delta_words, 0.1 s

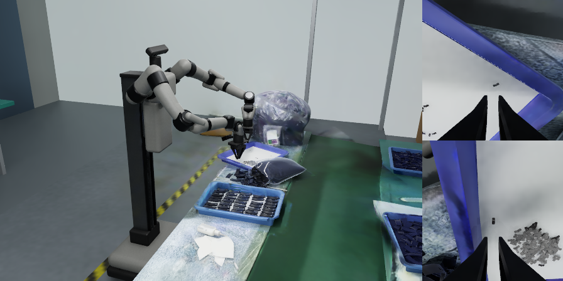R 147 784 1886, 0 100 0, 72 0 70, 11. L 216 760 2093, 0 100 0, 17 0 99, 11. Camera 836, 0 34 94, 100 0 0

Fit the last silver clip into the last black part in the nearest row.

R left 3 down 17 away 5 tipaway 1 open 1 L right 1 up 1 near 2 tipaway 0 open 1
